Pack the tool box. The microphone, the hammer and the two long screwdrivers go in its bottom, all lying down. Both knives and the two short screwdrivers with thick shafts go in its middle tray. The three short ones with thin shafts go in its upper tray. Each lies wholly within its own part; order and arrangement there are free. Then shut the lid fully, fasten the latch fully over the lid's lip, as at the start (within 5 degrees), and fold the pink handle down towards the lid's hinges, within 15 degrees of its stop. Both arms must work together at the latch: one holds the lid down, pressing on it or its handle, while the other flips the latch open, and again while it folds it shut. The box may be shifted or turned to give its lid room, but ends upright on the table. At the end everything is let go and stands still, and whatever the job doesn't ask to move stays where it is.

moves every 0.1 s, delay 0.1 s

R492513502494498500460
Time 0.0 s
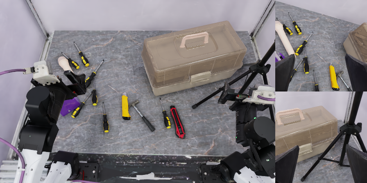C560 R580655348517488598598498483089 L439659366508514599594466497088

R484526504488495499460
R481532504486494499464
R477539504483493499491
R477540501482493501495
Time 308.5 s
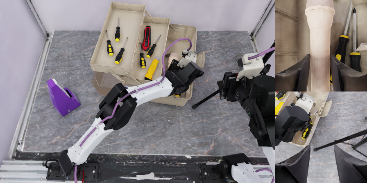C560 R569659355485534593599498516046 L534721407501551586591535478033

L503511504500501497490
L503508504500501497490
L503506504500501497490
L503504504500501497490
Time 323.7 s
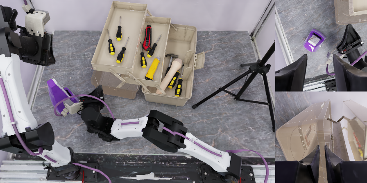C560 R450706379481505598515402508011 L421651375520576562596498471044

R520425496508511535490
R520428496508511533490
R524423494508511537490
R524429494507510534490
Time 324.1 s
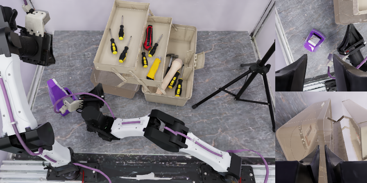C560 R451702379481502598525403507011 L421651375520576562596498471044

R523432495507510531490
R526426494508510536490
R524431495507510533490
R530426494508510537490
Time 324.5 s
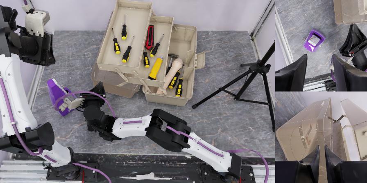C560 R452698378482499598534406506011 L421651375520576562596498471044

R528431495507510534490
R534427494507510538490
R531433495507510534490
R537431494507510537490
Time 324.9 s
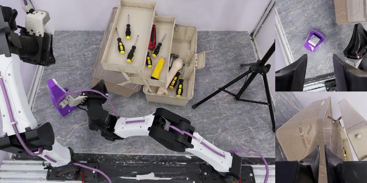C560 R455691377482495598547412504011 L421651375520576562596498471044

R542429494507510540490
R538436495506509536490
R543436495506509539490
R546437495505510541490
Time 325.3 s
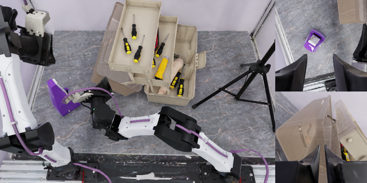C560 R460684376485489598562422501011 L421651375520576562596498471044

R552439494502509543490
R556441494498510545490
R559446494495509546490
R560452495492509545490
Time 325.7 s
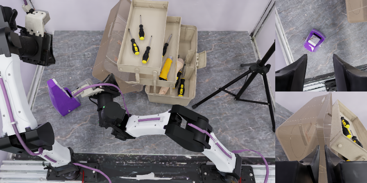C560 R469674374489486598580441500011 L421651375520576562596498471044

R558462495492509542490
R555471496491509539490
R551479496492508537490
R549485496492507535490
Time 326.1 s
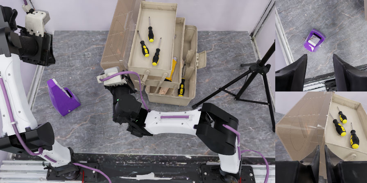C560 R484664372497492600596472501011 L421651375520576562596498471044

R549490495494506534490
R548495495496505533490
R546500495500504532490
R543504495502504531490
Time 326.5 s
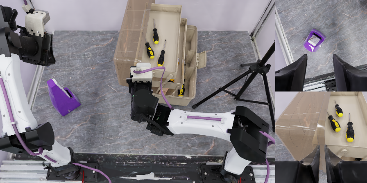C560 R499661369501497600600504499010 L421651375520576562596498471044

R536507496503503527490 L514501505
R529508497503503523490 L528502511500502500500
R523509497503502519490 L536502515500503499500
R520510498503503518490 L542504517500503498500
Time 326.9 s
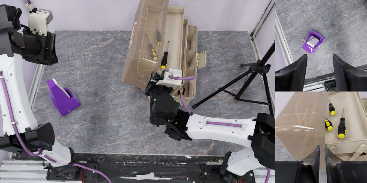C560 R512663367505496600595531496010 L426650376521576561595498469044

R520512497503503518490 L539506518500500498500
R519512498502503517490 L537508520500499498500
R518514498502503517490 L539511521
R517515497501503517491 L539512523499499499500
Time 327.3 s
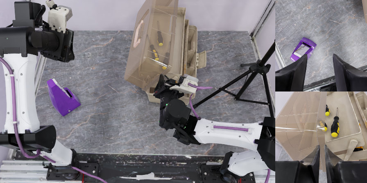C560 R520666366510494599587549494010 L439650379526574562593498463044

R516516498501502516491 L538514523
R515517498502501516491 L540515524499499499500
R513518498503499516491 L540514523
R511517498503499515491 L539513522501498499500
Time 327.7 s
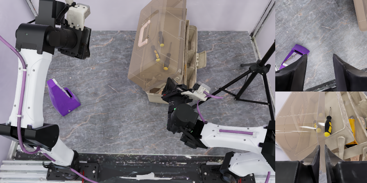C560 R528671365516495599576565491010 L452652383529574561592497460044

R509517498503498515491 L541514522501498499500
R507517498504497514491 L542514522502498499500
R506516498504496513491 L541514521
R504516498504496513491 L543516521502498499500
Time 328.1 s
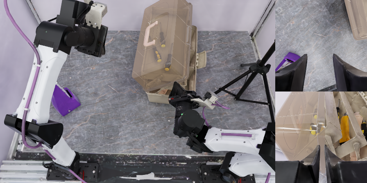C560 R534678364519495598562578492010 L465654387531572561591497458044

R503516498503497513491 L543516520502498499500
R502515498502497512491 L542514519503498499500
R502517499502498513491 L543514519503498499500
R502518499501498513491 L544515519503498499500
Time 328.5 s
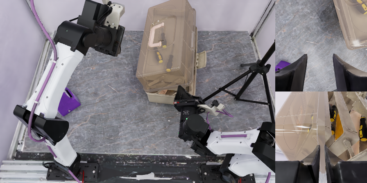C560 R539684363520496598548587494010 L478657390533571562590497456044

R502517499501498513491 L543514519503498499500
R501518499501498513491 L545512519505498498500
R500518500500499513491 L544507519506498497500
R499517500500499513491 L542504518507498497500
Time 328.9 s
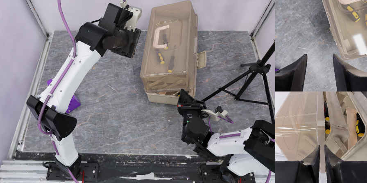C560 R542691362521499598533594494010 L491663392534571561589497454044

R497511500500499509491 L532500515506498497500
R496508500501498507491 L527500514506497497500
R495506500501498506491 L523500512506497497500
R494506500501498505491 L523499511506498497500
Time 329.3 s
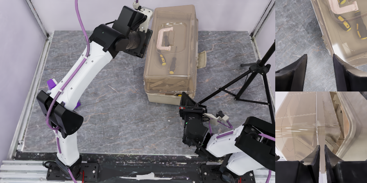C560 R544696362522502598522597493010 L500665395535569563589498454044

R494504500501498504491 L523501510505498498500
R494502500501498503491 L521503510504498498500
R493500500501498502491 L518503509503498499500
R493499500501498501491 L516501509503498498500
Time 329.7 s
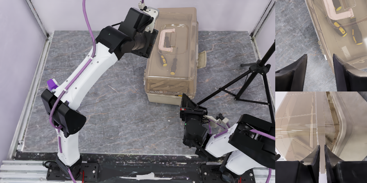C560 R545700362522504597515599493010 L505665396536567565589498454044

R493499500501498501491 L516499508503498498500
R493499500501498502491 L516499507504498498500
R492499500 L515500507503499498500
R492497500 L512500506503499499500
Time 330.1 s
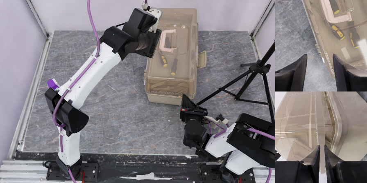C560 R545701362522505597511599492010 L508666397536566566589498454044

R492496500502497499491 L509501506
R492494501502497498491 L508500506
R492494501502497498491 L507499505
R492493500502498497491 L507499505
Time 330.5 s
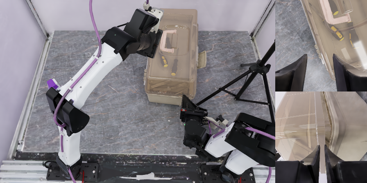C560 R545702362522506597509599492010 L509666397536565566589498453044

R492493500502498497491 L507499505
R493493501502498497491 L507499504
R493493501501498497491 L504499503
R493493501 L502499501
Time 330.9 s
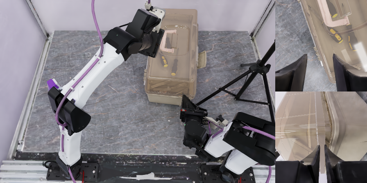C560 R545702362522505597510599492010 L511666398536564567589498454044

R493494501
R494495501
R494496501
R495497501
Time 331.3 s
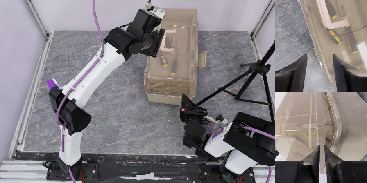C560 R545701362522504597513599493010 L511666398536564568589498455044

R495498501
R495499501
R496499500
R496499500
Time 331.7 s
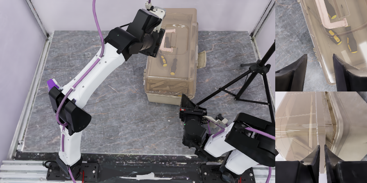C560 R544701362522504597514599492010 L511666398536564568589498455044

R497499500501498502491
R497500500501499503491
R497499500501499503491
R498499500
R498499500
R498499500
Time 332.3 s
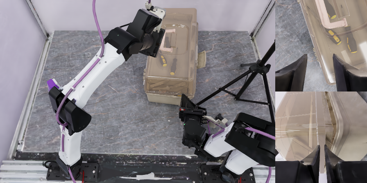C560 R544701362522504597514599492010 L511666398536564568589498455044

R498499500
R498499500
R499498500
hold
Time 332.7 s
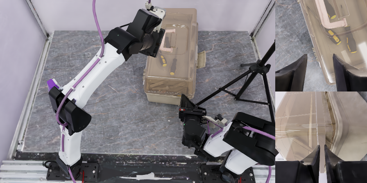C560 R544701362522504598513599493010 L511666398536564568589498455044

hold
hold
hold
hold
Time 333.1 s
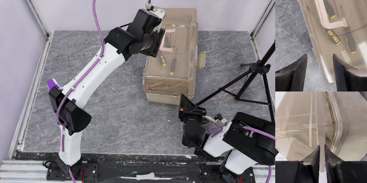C560 R543701362521504598513599493010 L511666398536564568589498455044

R501499500500500500514 L508507501
R501499500500500500508 L516514502
R501499500500500500507 L523521503
R505498500 L528528505
R506497500501504501500 L526535508
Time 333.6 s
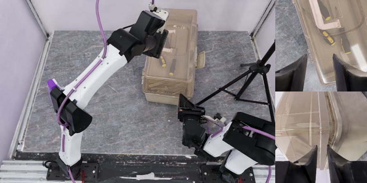C560 R542701362518505598513599493019 L515666397538563568588497453044

R507497500501504501500 L521538509498497501500
R507497500501504501500 L513537508498497501500
R507497500501504501500 L506535507499497502500
R506497500501503501500 L503532507499497502500
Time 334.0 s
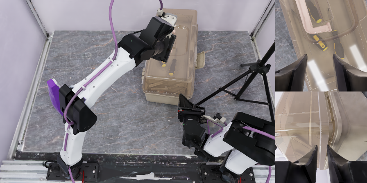C560 R542701362517505598514599492019 L522673397539563567588497453044

R505498500501503501500 L501529506
R505499500501503500500 L501525505
R505499500 L500526504
R504499493 L499520503
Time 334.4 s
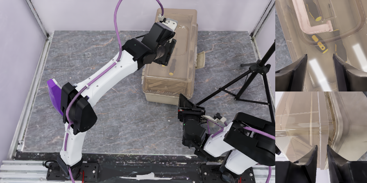C560 R542701362517505598514599493019 L523679398538563568588497453044

R503498487 L497517500
R502498484 L495518498498499503500
R503509485497502496500 L495513499498499502500
R505521488494502490500 L496511499
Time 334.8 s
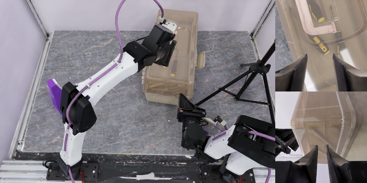C560 R540694359519500598502600500018 L523681399538562568589497454044

R505527490492501487500 L495511499
R504530490491500484500 L495511498498499502500
R503532490491499483500 L495511497498499503500
R502533489491499482500 L495511497497499503500
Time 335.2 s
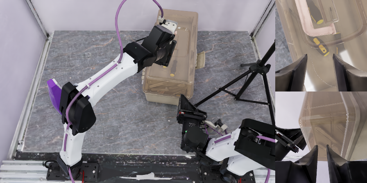C560 R540692356520499598496600501018 L523681400538561569589496454044

R503535491491499480500 L495511498497499503500
R504535494491499480500 L495511498497500503500
R505533497492499480500 L496510497497500503500
R505532498492499481500 L497510496497500503500
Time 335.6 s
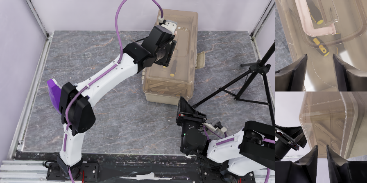C560 R540692354521500598496600501018 L523681400539561570589496454044

R504532498492499481500 L497510496497500503500
R504532498492498481500 L497510497497500503500
R503530498493498482500 L496509497497500503500
R502526499494498484500 L497509497497500503500
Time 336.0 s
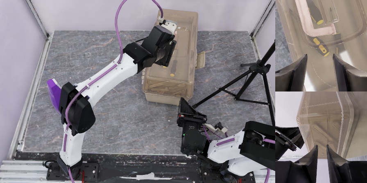C560 R541694353521501598500600499018 L523681400539561570589497454044

R500520500495499487500 L498508497497500502500
R499512500496499491500 L498508497497500502500
R500507500497499493500 L498508498497500502500
R500503500498499496500 L498508497497500502500
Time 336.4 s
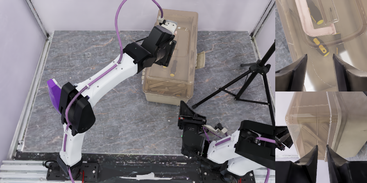C560 R541700353520504598510599494018 L523681400538561570589497454044

R500499501 L498508497498500502500
R500498501 L498507497498500502500
R500498501 L498507497498500502500
R500497501 L498508498497500502500
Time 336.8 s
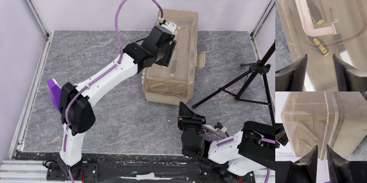C560 R541701353519505598514599492018 L523681400538561570589497454044

R500497501 L498507498498500502500
R500497501 L498507498498500502500
R499497501 L498507497498500502500
R499497500 L498507498498500502500
R499497500 L498507498498500502500
R499497500501501502482 L498507498498500502500
R500497501501501502482 L498507498498500502500
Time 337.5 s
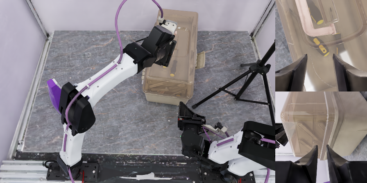C560 R541701353519505598514599492014 L523681400538561570589497454044

R500497501501501502490 L498507498498500502500
L498507498498500502500
L498507498498500502500
L498507498498500502500
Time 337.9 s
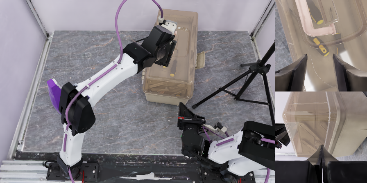C560 R541700353519504598512599493000 L523681400538561570589497454044

R487504493498496494500 L498507498498500502500
R474507487495490490500 L498507498498500502500
R474508487495490489500 L498507498498500502500
R476508486492488487500 L498507498498500502500
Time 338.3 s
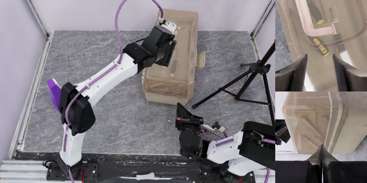C560 R537699352515505599514599493000 L523681400538561570589497454044

R481509487490487484500 L498507498498500502500
R483507489487484482500 L498507498498500502500
R487507491484483481500 L498507498498500502500
R497510494480482478500 L498507498498500502500
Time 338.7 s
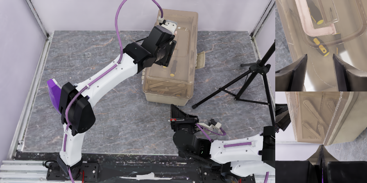C560 R530696350505510599520597489000 L523681400538561570589497454044

R505511497478483477500 L498507498498500502500
R514508497475483476500 L498507498498500502500
R517507494473481476500 L498507498498500502500
R519504490472479474500 L498507498498500502500
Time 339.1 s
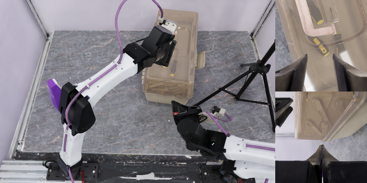C560 R532690352496525597531592478000 L523681400538561570589497454044

R521502485471478475500 L498507498498500502500
R521498480471477475500 L498507498498500502500
R520494477471476476500 L498507498498500502500
R519489477472474477500 L498507498498500502500
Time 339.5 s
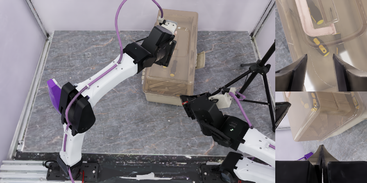C560 R539682354491545589547581464000 L523681400538561570589497454044

R517487477472474478500 L498507498498500502500
R515487480473473479500 L498507498498500502500
R512488481473472479500 L498507498498500502500
R512491485474470480500 L498507498497500502500
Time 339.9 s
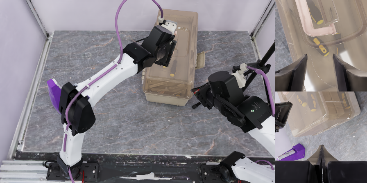C560 R546670354487563577563565457000 L523681400538561570589497454044

R513490488476470482500 L498507498498500502500
R516494491479469483500 L498507498498500502500
R518494492481469485500 L499507497498500502500
R520502493484467485500 L498507498498500502500
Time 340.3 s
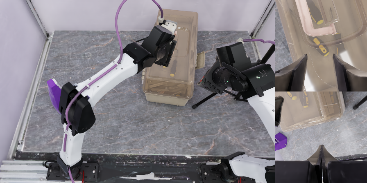C560 R551664357485579559580545461000 L523681400538561570589497454044

R521506494485466486500 L498507498498500502500
R521512497489465489500 L498507498497500502500
R520514502493464491500 L498507497497500502500
R516520511498465494500 L498507498498500502500
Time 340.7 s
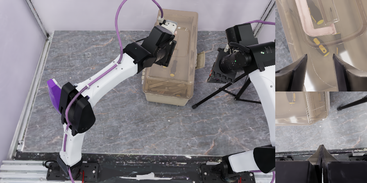C560 R559665360484588545593529477000 L523681400538561570589497454044

R512522520501465497500 L498507497498500502500
R505518520503471499500 L498507497498500502500
R502521527505473501500 L498507498497500502500
R500522531507475502500 L498507498498500502500
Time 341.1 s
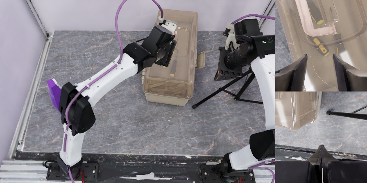C560 R565671366478590538597524499000 L523681400538561570589497454044

R500525534508477503500 L498507498497500502500
R502529537508479503500 L499507497497500502500
R501531539508479504500 L498507498498500502500
R500529538509480504500 L499507497498500502500
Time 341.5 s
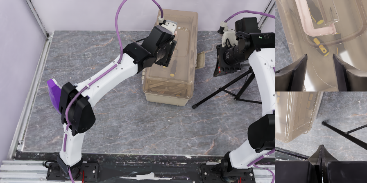C560 R568678375472588538596523517000 L523681400538561570589497454044

R500530538510481505500 L499507497497500502500
R500531537510482505500 L498507498497500502500
R499530536510482505500 L498507498497500502500
R500532536510482505500 L498507498498500502500
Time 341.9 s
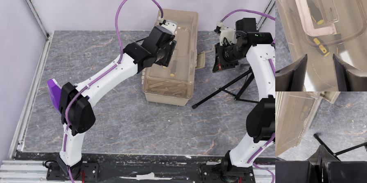C560 R571687386466585540592522531000 L523681400538561570589497454044

R500533534510483505500 L499507497497500502500
R500532530510484505500 L499507497497500502500
R498523522508487505500 L498507498497500502500
R496519518508488505500 L498507498497500502500
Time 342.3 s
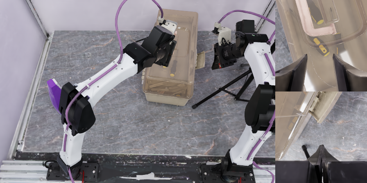C560 R574697396461582541588521542000 L523681400538561570589497454044

R496516515507489505500 L498507498497500502500
R496517513507489504500 L499507497498500502500
R495518510505490504500 L499507497497500502500
R495517507504491504500 L499507497497500502500
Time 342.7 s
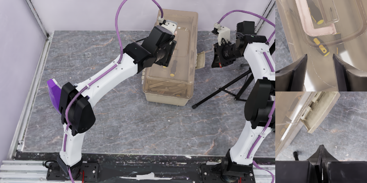C560 R576701401458579544585518549000 L523681400538561570589497454044

R494514505503492505500 L498507498497500502500
R494513504503493505500 L499507498497500502500
R494513504502493505500 L499507497498500502500
R493513503502493505500 L499507497497500502500
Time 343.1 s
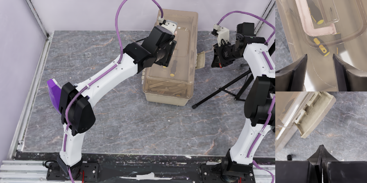C560 R577703403456578545584517552000 L523681400538561570589497454044

R493512502502493505500 L499507498497500502500
R493509501502494505500 L498507498497500502500
R492506499501495504500 L499507498497500502500
R492506497500495504500 L499507497497500502500
